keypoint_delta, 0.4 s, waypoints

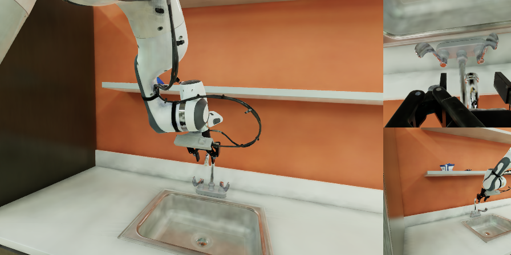R 72 249 761, 23 88 40, -91 5 41, 63. Camera 454, 1 15 99, 100 -5 0

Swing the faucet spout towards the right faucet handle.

R511502528483491527537489503
